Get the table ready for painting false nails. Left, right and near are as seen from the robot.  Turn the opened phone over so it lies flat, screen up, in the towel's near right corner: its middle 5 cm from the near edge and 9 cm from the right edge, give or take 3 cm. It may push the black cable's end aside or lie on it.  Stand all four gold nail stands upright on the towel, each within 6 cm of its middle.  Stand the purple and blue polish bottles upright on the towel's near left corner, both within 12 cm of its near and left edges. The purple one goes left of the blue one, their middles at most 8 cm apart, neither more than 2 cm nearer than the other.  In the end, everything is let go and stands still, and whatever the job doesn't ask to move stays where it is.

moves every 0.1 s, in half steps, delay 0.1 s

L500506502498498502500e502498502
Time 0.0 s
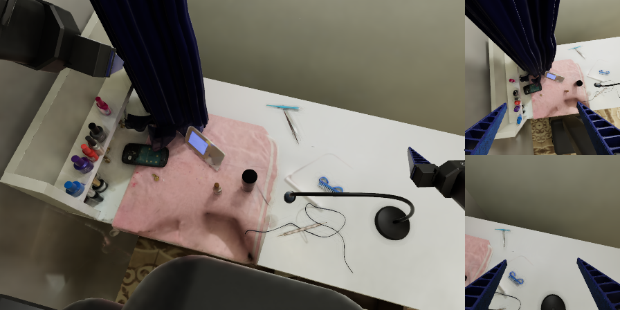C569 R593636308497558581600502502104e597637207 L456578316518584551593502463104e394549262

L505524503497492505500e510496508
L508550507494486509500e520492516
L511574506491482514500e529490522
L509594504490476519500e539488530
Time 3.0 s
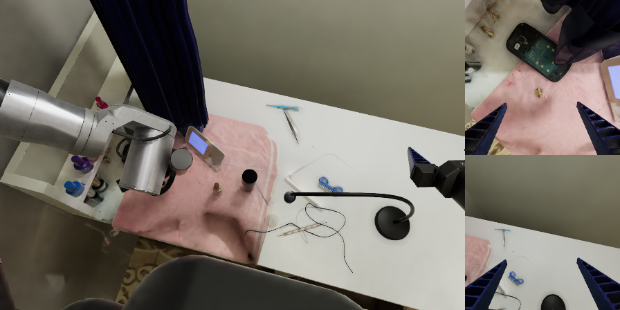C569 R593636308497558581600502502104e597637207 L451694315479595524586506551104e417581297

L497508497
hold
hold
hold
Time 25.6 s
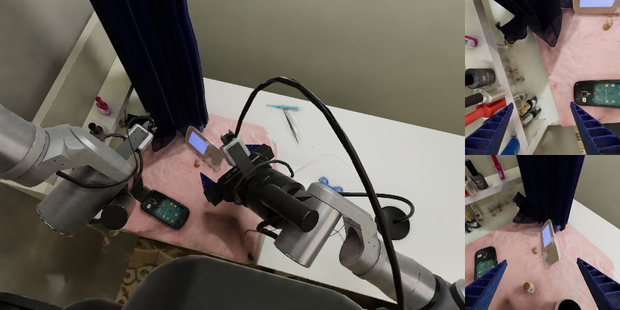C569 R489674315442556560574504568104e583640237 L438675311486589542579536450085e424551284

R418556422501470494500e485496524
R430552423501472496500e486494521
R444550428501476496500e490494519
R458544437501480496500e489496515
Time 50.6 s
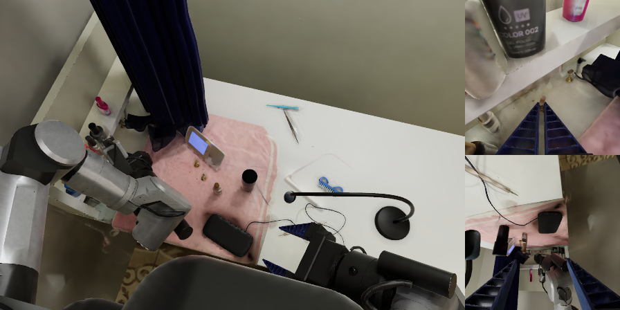C569 R521678270438569537450500414074e595634183 L421698333441538571579508561009e425618296

L500496502
L500498502
L501496504
L501496504
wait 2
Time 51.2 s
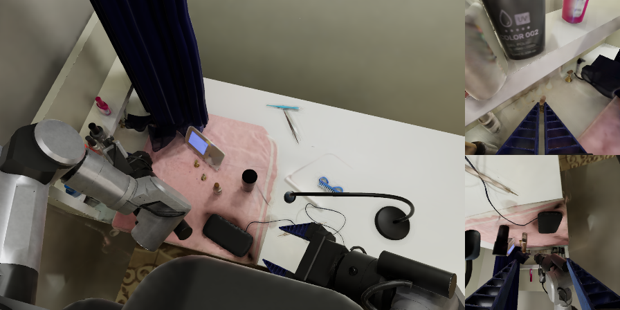C569 R521678270438569537450500414074e595634183 L421698333441538571579508561009e425618296

hold
L506500501500506502493e500500500
L523500503497518503493e500500500
L547502500491536506493e500496502
L566500494490552508493e500494502
L582502480488562511493e500494502
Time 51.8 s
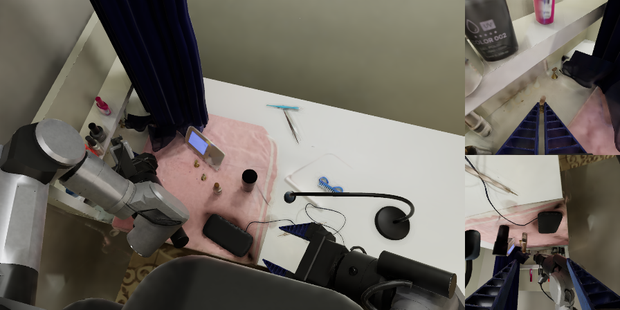C569 R521678270438569537450500414074e595634183 L429697334454538580588512545009e425617296

L591502464488566511493e500494502
L597500448487568507493e500494502
L594498433487564507493e500492502
L580494426487558505493e500492502
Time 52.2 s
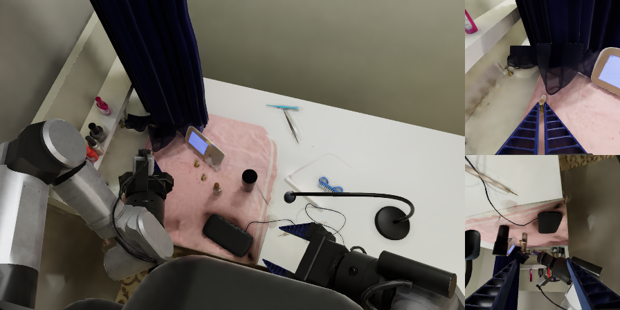C569 R521678270438569537450500414074e595634183 L448697327493543590598520499009e425616296

L566492428490548502493e498492502
L547490441492536502493e498494502
L527494462494522501493e500496502
L511500483496508501493e500498500
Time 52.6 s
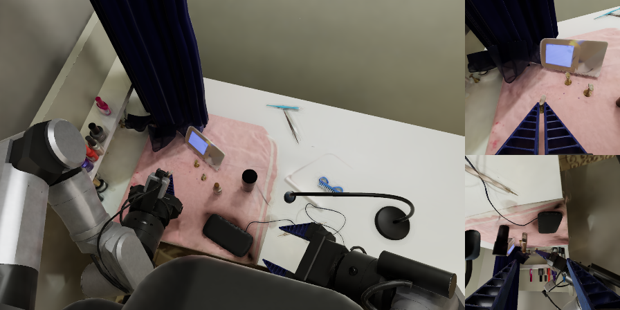C569 R521678270438569537450500414074e595634183 L461695315520548586592520467009e425615297

L501502496
hold
L499502496
L499502496
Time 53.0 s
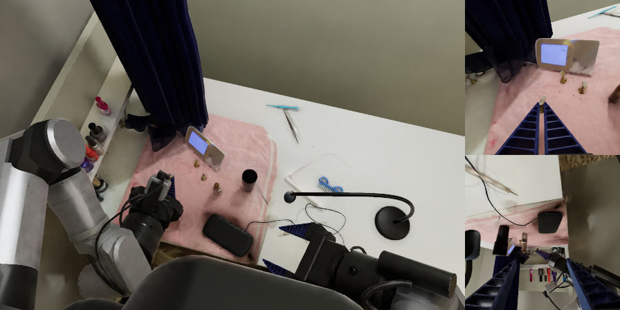C569 R521678270438569537450500414074e595634183 L462694314521549585592520466009e425614297

L499502496
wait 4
L514510509501508496493e500500500
L542530526504524491493e500500500
L555542537507538492493e500498500
L541534530505534497493e500496502
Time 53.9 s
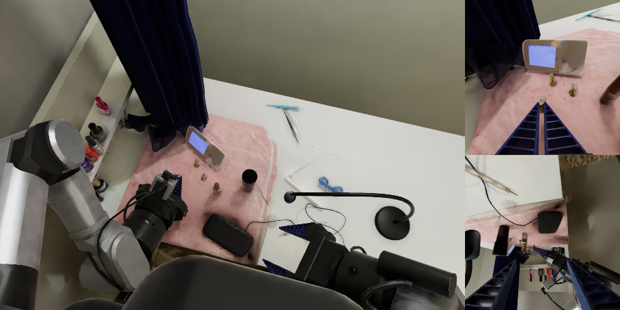C569 R521678270438569537450500414074e595634183 L468699316534547582588516455009e425614297

L514516517502514502493e500496502
L502502508
L503498503
L503498503
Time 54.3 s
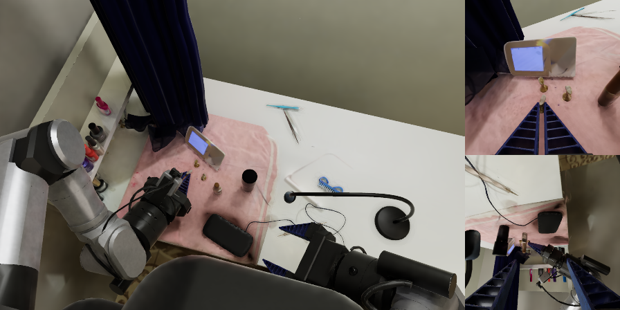C569 R521678270438569537450500414074e595634183 L471702319542546578582517446009e425614297

L503498503
L502498502
hold
L500498502502500498517
L500498502502500500517
L498502500500500500513
hold
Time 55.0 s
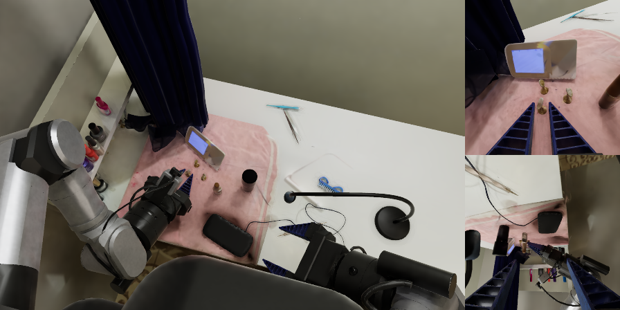C569 R521678270438569537450500414074e595634183 L471702319542545579583517446023e425614297

hold
hold
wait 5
L495488487497496495500e498494502
L482462463488484482500e497484505
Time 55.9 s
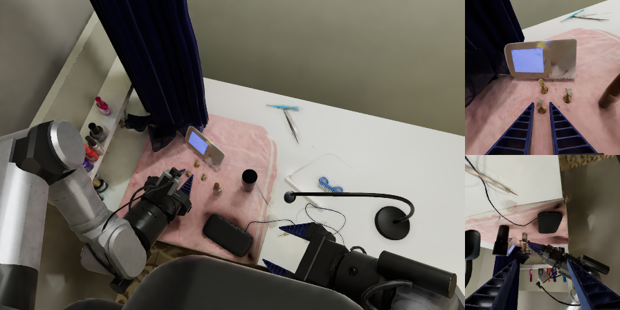C569 R521678270438569537450500414074e595634183 L471701319542545579583516447024e425614297

L472440447482476473500e497476507
L476448454485480479500e499480504
L489474478494492491500e500490502
L499492494
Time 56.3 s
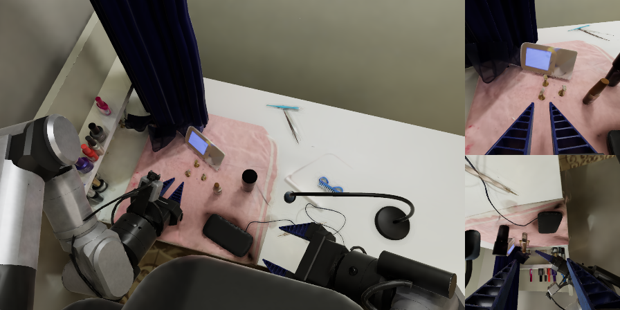C569 R521678270438569537450500414074e595634183 L467693311538547580590499457024e424611298

hold
hold
hold
L494504511500496502500e500498500
L473518536504488507500e502502500
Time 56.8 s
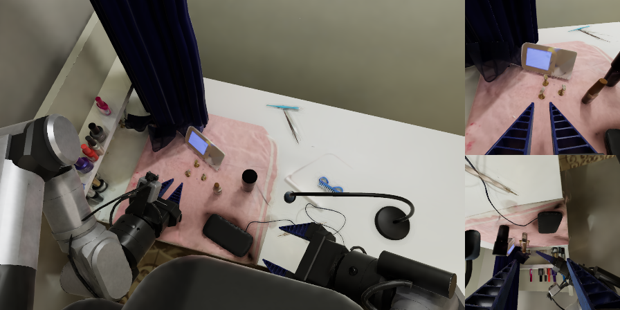C569 R521678270438569537450500414074e595634183 L466692311538547580591499458024e424611298

L444530571509476512500e502506500
L419536597513464514500e502512498
L399534610515454513500e501516496
L387524610517448513500e503516495
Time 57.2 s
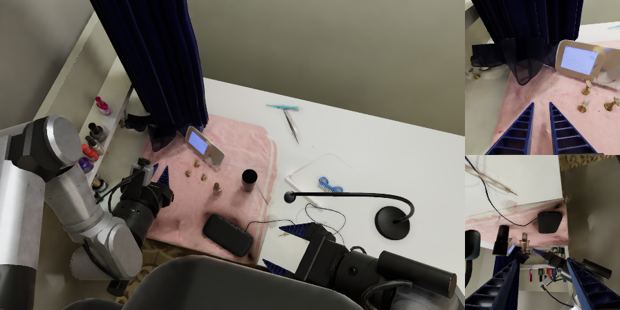C569 R521678270438569537450500414074e595634183 L452699326516544588597509478024e424612297

L386510600518446508500e503516495
L396502579517450504500e503514495
L416498557515460501500e502510498
L449498531508476500500e502506498
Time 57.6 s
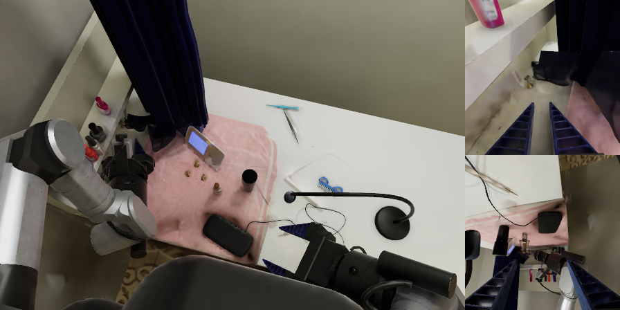C569 R521678270438569537450500414074e595634183 L429701344480534592597516516024e425614297

L482498512502490500500e500502500
hold
hold
hold
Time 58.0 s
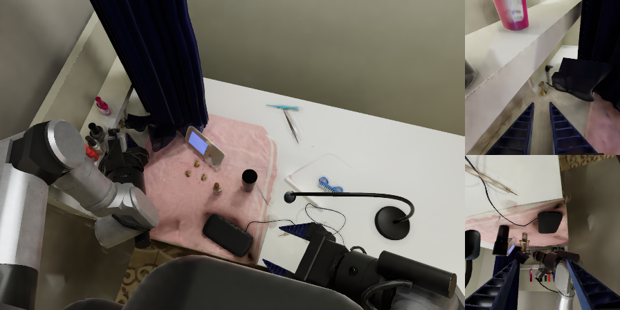C569 R521678270438569537450500414074e595634183 L424701346473532591596515523024e425615297

hold
L494506522499498504500e502502500
L482514559498492509500e502504500
L478512570498490509500e502506498
L488504539500494502500e500504500
L496502509
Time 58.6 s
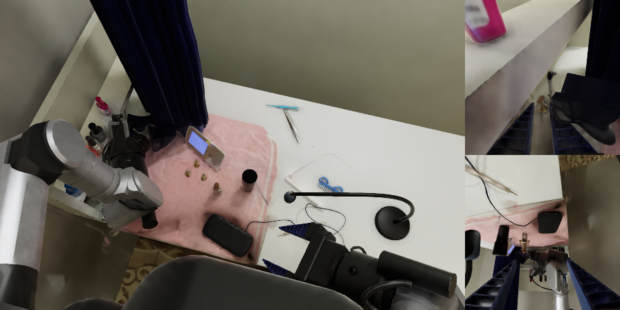C569 R521678270438569537450500414074e595634183 L422703356467532589594520527024e425615297

hold
hold
hold
L498502498500500500476
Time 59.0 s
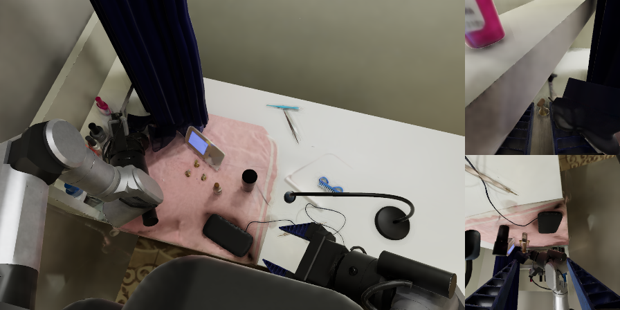C569 R521678270438569537450500414074e595634183 L421703357467532589594520528024e425615296

L500500500500500500476
L500500500500500500488
L500500500500500500493
L500500500500500500493
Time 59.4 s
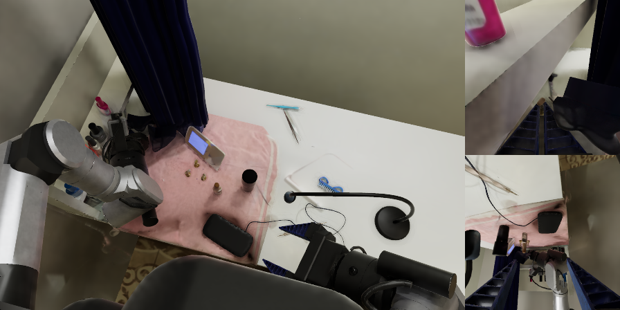C569 R521678270438569537450500414074e595634183 L421703357467532589594519528008e425616296

L500500500500500500493
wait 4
L507494492502506500493e500500500
L522484471509520496493e498502498
L535476452514530491493e493504497
L528484451508524490493e493504497
L513496473501510496493e498502498
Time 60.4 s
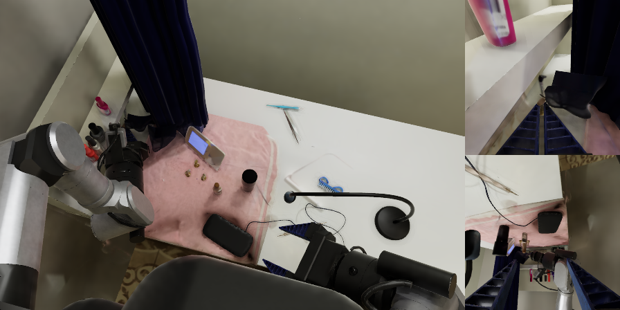C569 R521678270438569537450500414074e595634183 L426699351482526595598513515008e424616296

L503498493
hold
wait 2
L511498494500504500493e500498500
L539502471494514499493e502494502
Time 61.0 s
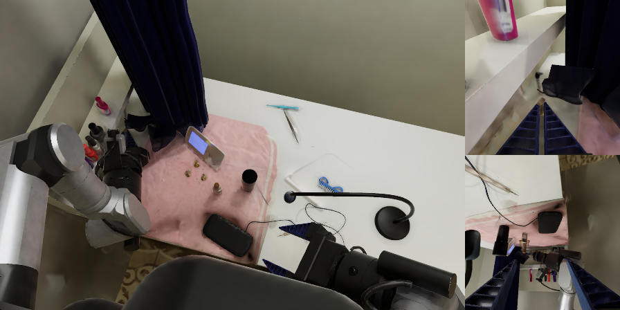C569 R521678270438569537450500414074e595634183 L428699348485526595599512512008e424616296

L571506442484528499493e505488505
L598502412477538499493e508480507
L610490391476542495493e508478509
L609478377476542493493e508478509
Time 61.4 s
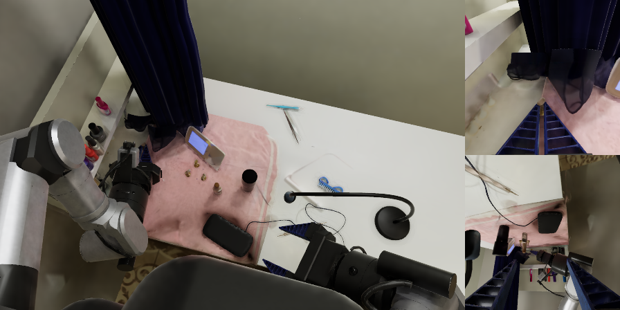C569 R521678270438569537450500414074e595634183 L444699335506537593599511489008e425613297

L598466375476540491493e509478506
L584460386479534488493e508478507
L561460411484524491493e507484505
L535474443489514494493e505490503
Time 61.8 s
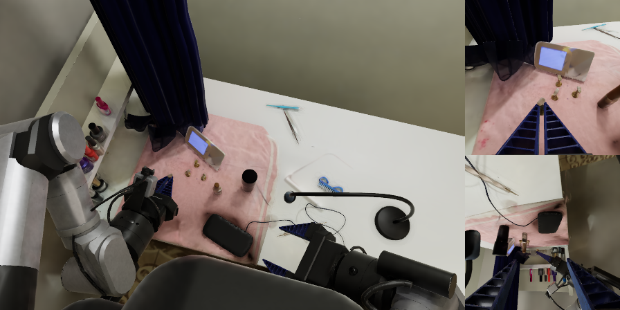C569 R521678270438569537450500414074e595634183 L463692312532549581593501463008e427609298

L515488476495506497493e502496502
L501498496
hold
hold
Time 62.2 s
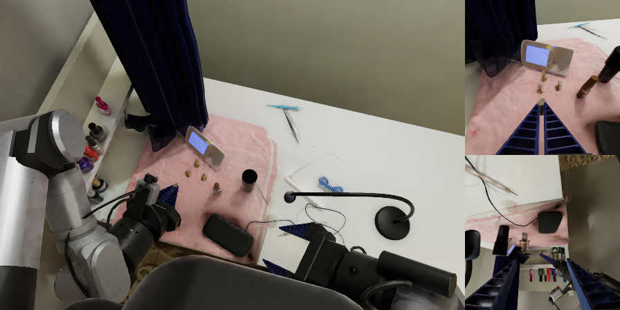C569 R521678270438569537450500414074e595634183 L466690307536551578591498459008e427608299

hold
L509506504502506500493e498504498
L529524512508520498493e495512497
L543546519513534501493e491522494
L545558519518544506493e488526490
L536554515518544508493e486524491
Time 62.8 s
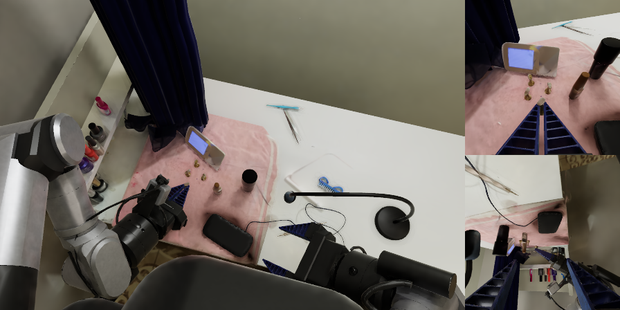C569 R521678270438569537450500414074e595634183 L475697309554545571579502439008e426611298

L516538509512530508493e491516494
L503516505505512505493e495506497
L498506502
hold
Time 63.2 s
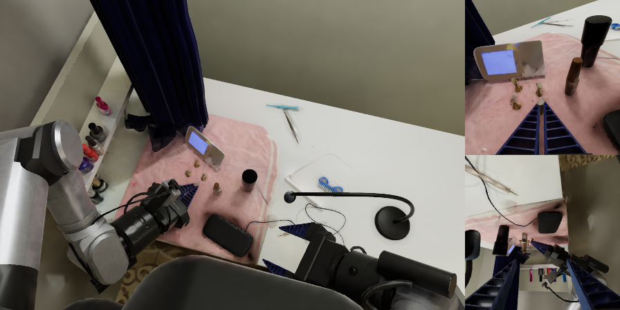C569 R521678270438569537450500414074e595634183 L477702310561543566570509429008e424613297

hold
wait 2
L500500500500498500524
L500498500500498500524
L500498500500500500518
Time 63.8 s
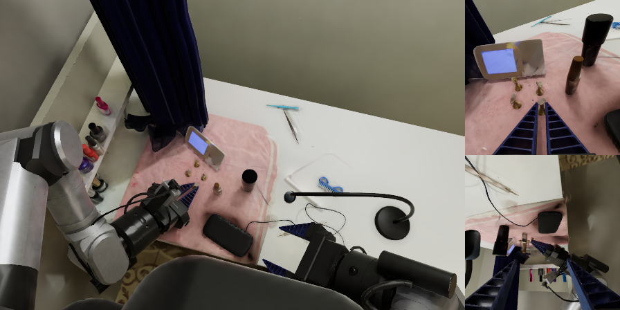C569 R521678270438569537450500414074e595634183 L477702310561543566570509430020e424613297

L500500500
hold
hold
hold
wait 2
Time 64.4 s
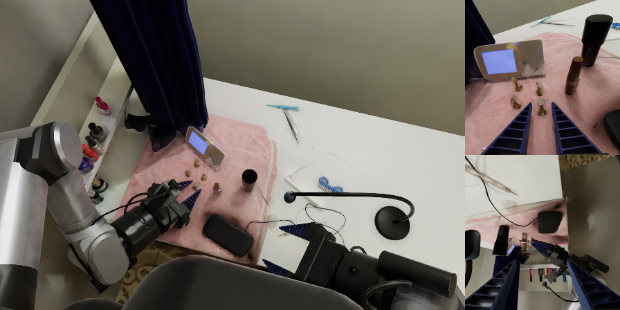C569 R521678270438569537450500414074e595634183 L477702310561543566570509430031e424613297

hold
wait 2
L500498500496498501500e505490503
L497492497485492505500e517464513
L493484487470486513500e533428522
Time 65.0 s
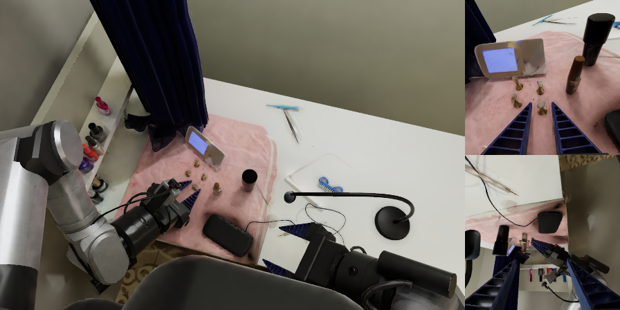C569 R521678270438569537450500414074e595634183 L476702310559546566572508431031e425611298

L482474471463482518500e543402521
L470466457463482520500e542398514
L465468450467482519500e534410505
L474476463480488512500e522440499
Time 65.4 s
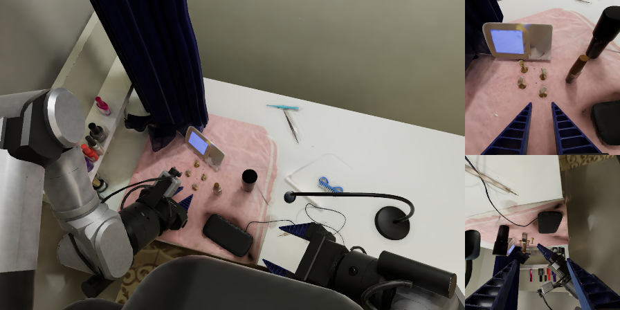C569 R521678270438569537450500414074e595634183 L471697304543568559580502440031e432595301

L490488482491496506500e508474498
L495498495
hold
hold
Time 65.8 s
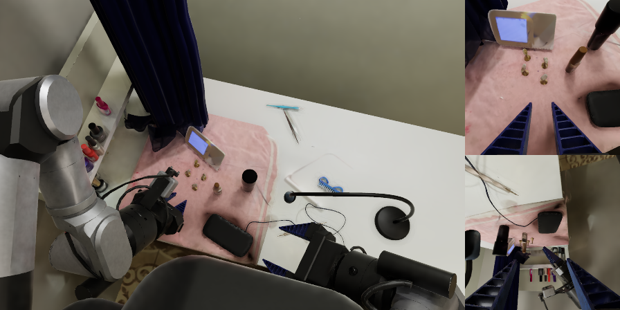C569 R521678270438569537450500414074e595634183 L468695301538574556582501443031e434588301

hold
L500496502e500498500
L497494513502494500500e500494500
L491490526504486501500e502488500
L488484541505482503500e503480497
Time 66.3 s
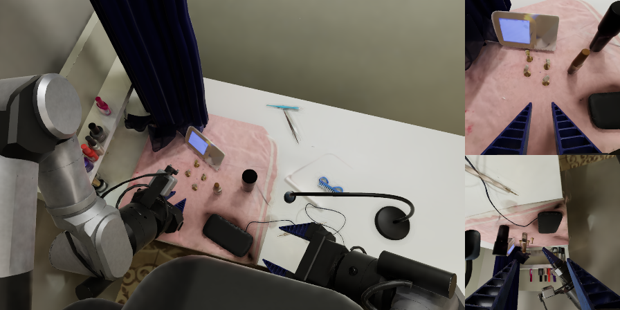C569 R521678270438569537450500414074e595634183 L467695302536574557584502445031e434587301

L486476550507478503500e505468497
L484468557507472503500e505464495
L482462557507468503500e505460493
L482456559508466500500e506456491
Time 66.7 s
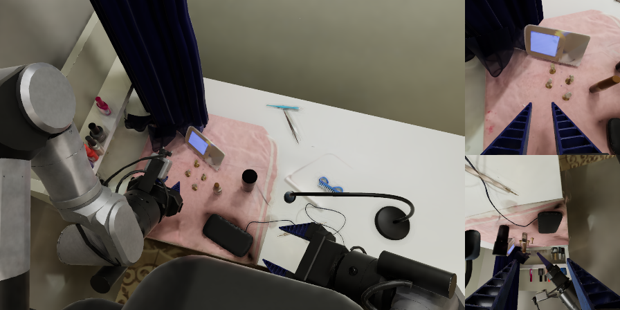C569 R521678270438569537450500414074e595634183 L463690312522573565592507461031e435581300

L481452553508464498500e508456488
L479448547507460496500e505452487
L482444539507458494500e505452485
L484442530505460495500e504450483
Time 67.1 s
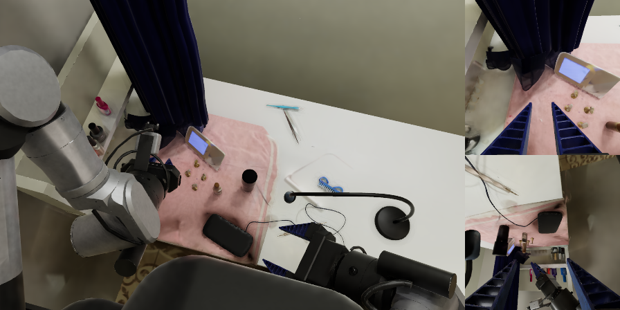C569 R521678270438569537450500414074e595634183 L457681322502569572599508490031e437572297

L488444519505460493500e504450479
L492446510504462489500e502454479
L494448501502464489500e499454478
L495452495502464489500e499456478
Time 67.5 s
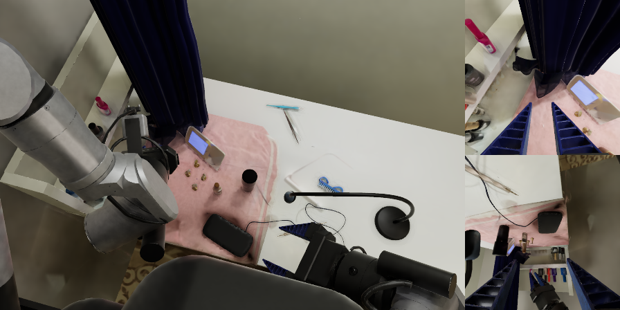C569 R521678270438569537450500414074e595634183 L453670325484568571598504519031e437563293

L500456492501468487500e499462478
L501462487499474488500e497466478
L505468485500478490500e498472482
L505476485500480492500e501480485
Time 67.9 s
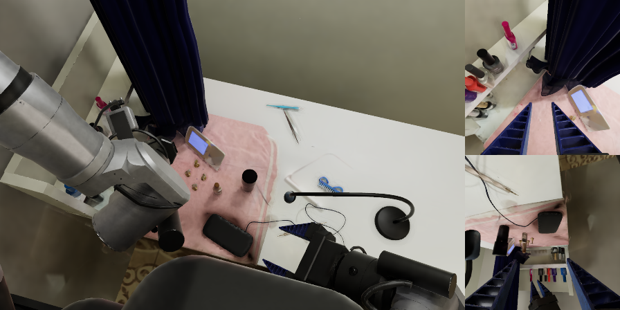C569 R521678270438569537450500414074e595634183 L452662322473570566591497540031e437555289

L504482489499486494500e500484490
L503488495499492496500e498490492
L504494499e499496496
hold
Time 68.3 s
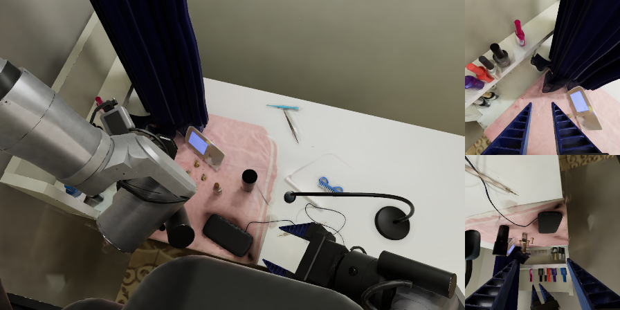C569 R521678270438569537450500414074e595634183 L452659320470572563588494548031e437552287

hold
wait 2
L493498504502492498500e496500499
L470492511503474493500e479498498
L438484517505448487500e456498497
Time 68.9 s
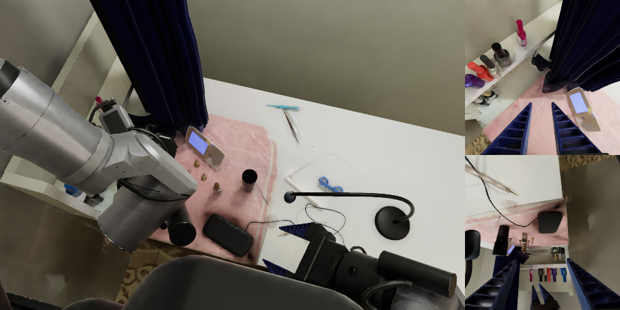C569 R521678270438569537450500414074e595634183 L451659320468572562585493553031e435552287

L412482517506424480500e435500493
L399484507507408474500e424502490
L400488493504398471500e417506485
L409492477502394469500e416510479
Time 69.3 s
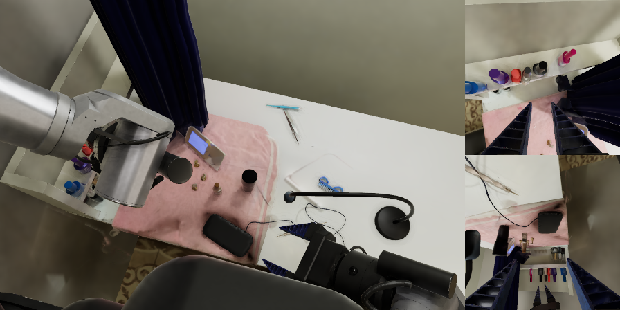C569 R521678270438569537450500414074e595634183 L434656321450577540540480589031e422552285

L426498469499396467500e417514477
L445500465498406470500e425518475
L462500467496420472500e438518477
L478502472495438478500e453514479
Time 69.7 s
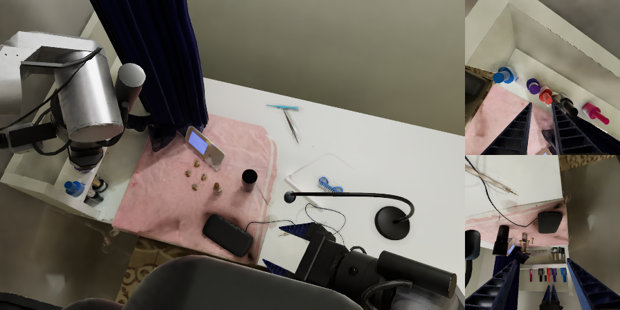C569 R521678270438569537450500414074e595634183 L421655314454589503468481593031e407555281

L486502484497462488500e473510487
L493502495497486497500e489504496
L495502497
hold
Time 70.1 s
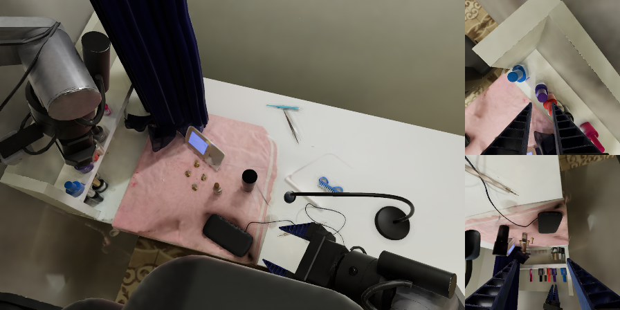C569 R521678270438569537450500414074e595634183 L419655312462592491446486583031e401557278

hold
hold
L496518499500496498500e497508503
L488554501499488494500e494520509
L484562499499486494500e492524512
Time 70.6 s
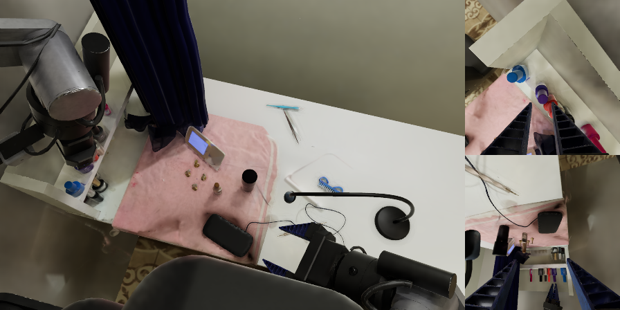C569 R521678270438569537450500414074e595634183 L419658312464593490444487582031e401558279

L485536497500492498500e495514505
L496510499
hold
hold
